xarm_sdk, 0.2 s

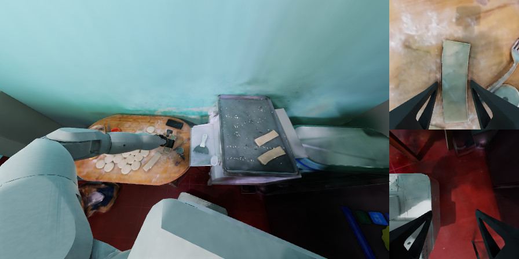R 43 -382 -237, 35 0 -94, 0 -100 0, 89. L 468 420 16, 35 1 -94, 3 -100 0, 65. Base. Head 18 58. Camera 141 73 925, 50 18 -85, 33 -94 -1
right.set_servo_cartesian([42.7, -381.6, -237.4, 180.0, -20.4, -0.3])
right.set_gripper_position(841)
left.set_servo_cartesian([468.3, 420.2, 16.3, 179.9, -20.2, 1.9])
left.set_gripper_position(615)
base.move(0.0, 0.0, 0.0)
head.move(18.0, 58.3)

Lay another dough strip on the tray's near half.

right.set_servo_cartesian([42.6, -381.5, -237.5, 180.0, -20.4, -0.2])
left.set_servo_cartesian([469.5, 419.7, 13.6, 179.9, -20.3, 1.8])
left.set_gripper_position(612)
head.move(17.9, 58.4)
